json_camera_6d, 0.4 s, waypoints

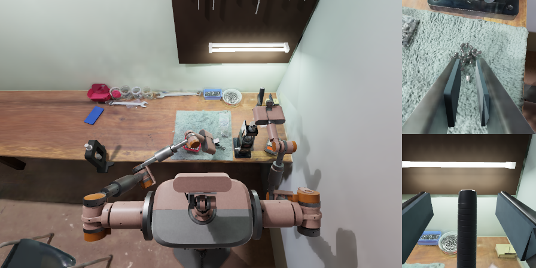R 332 -194 1113, -4 -87 49, 100 -3 1, 55. L 110 82 1385, 61 28 74, 18 86 -47, 13. Camera 1301, 0 -49 -87
{"right": {"position": [0.332, -0.194, 1.113], "rotation": [-0.007, -0.488, -0.873, 0.999, -0.034, 0.011], "gripper": 0.055}, "left": {"position": [0.110, 0.082, 1.385], "rotation": [0.774, -0.422, -0.472, 0.181, 0.862, -0.473], "gripper": 0.013}}

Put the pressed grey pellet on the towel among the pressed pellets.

{"right": {"position": [0.333, -0.196, 1.113], "rotation": [0.000, -0.485, -0.875, 0.999, -0.028, 0.016], "gripper": 0.055}, "left": {"position": [0.104, 0.076, 1.370], "rotation": [0.777, -0.421, -0.468, 0.181, 0.861, -0.474], "gripper": 0.012}}
